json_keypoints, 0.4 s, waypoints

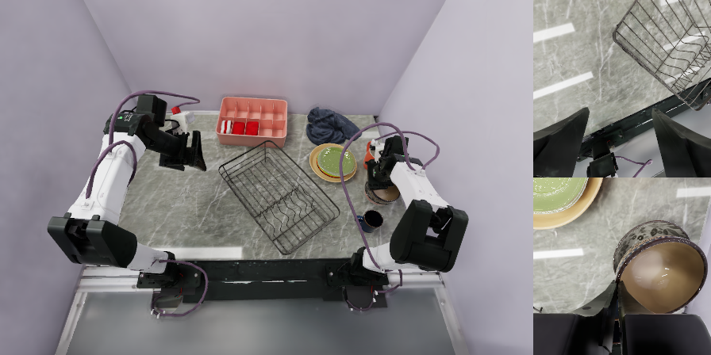R 293 -393 100, 41 -10 -91, -4 -100 9, 5. L 285 221 244, 32 -41 -86, -24 -91 35, 85. Camera -126 10 857, 51 -2 -86, -1 -100 2
{"right": {"points": [243.1, -381.9, 209.2, 293.0, -381.2, 99.4, 292.1, -405.7, 101.5]}, "left": {"points": [247.2, 270.1, 346.9, 272.7, 173.4, 262.4, 297.4, 268.3, 226.1]}}

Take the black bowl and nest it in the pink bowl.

{"right": {"points": [249.9, -383.0, 186.0, 299.7, -387.6, 76.4, 298.7, -407.4, 78.6]}, "left": {"points": [247.0, 270.0, 347.1, 272.4, 172.9, 262.9, 297.4, 268.6, 226.2]}}
